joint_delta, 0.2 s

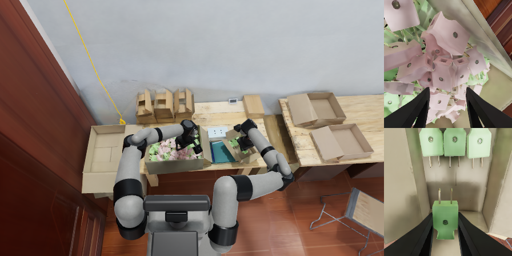R joints -41 56 -40 -95 27 78 -41, 430 -345 92, -3 5 -100, 46 -89 -6, 27. L joints -73 4 -87 -67 -13 12 -91, 432 12 106, -19 41 -89, -65 63 43, 43. Camera -163 -34 1239, 54 -2 -84, -2 -100 1

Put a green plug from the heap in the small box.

R522471490540514467541476 L502505494496502504521499
